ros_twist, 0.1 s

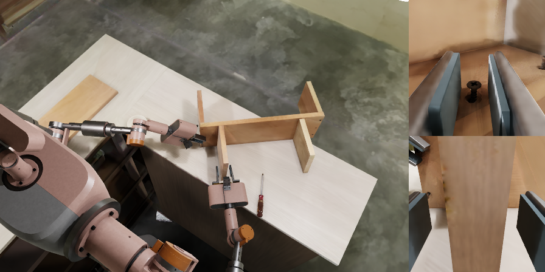R 488 -262 83, 76 64 -9, 65 -76 0, 47. L 544 -113 94, 52 -61 -60, -39 46 -80, 14. Camera -19 -521 1362, 40 28 -87, 57 -82 0

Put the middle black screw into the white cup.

right_twist: {linear: {x: 0.000, y: 0.000, z: 0.000}, angular: {x: 0.00, y: 0.00, z: 0.00}}
right_gripper: {position: 0.038}
left_twist: {linear: {x: 0.000, y: 0.000, z: 0.000}, angular: {x: 0.00, y: 0.00, z: 0.00}}
left_gripper: {position: 0.005}
